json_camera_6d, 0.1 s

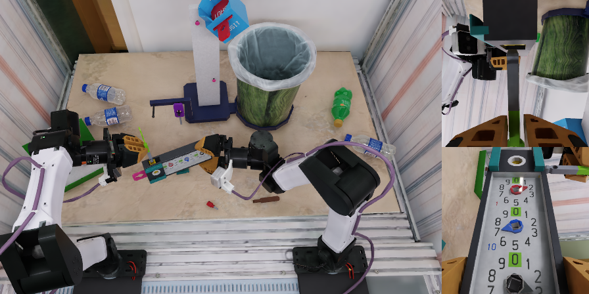R -57 22 913, -99 -8 14, -6 -62 -78, 68. L -196 5 817, 91 -7 41, -33 -71 62, 8. Camera 967, -1 -49 -87
{"right": {"position": [-0.057, 0.022, 0.913], "rotation": [-0.151, 0.778, -0.610, -0.063, -0.624, -0.779], "gripper": 0.068}, "left": {"position": [-0.196, 0.005, 0.817], "rotation": [-0.252, 0.698, 0.670, -0.333, -0.713, 0.618], "gripper": 0.008}}

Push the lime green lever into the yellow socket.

{"right": {"position": [-0.057, 0.022, 0.913], "rotation": [-0.151, 0.778, -0.610, -0.063, -0.624, -0.779], "gripper": 0.027}, "left": {"position": [-0.195, 0.006, 0.818], "rotation": [-0.254, 0.691, 0.676, -0.329, -0.719, 0.612], "gripper": 0.002}}
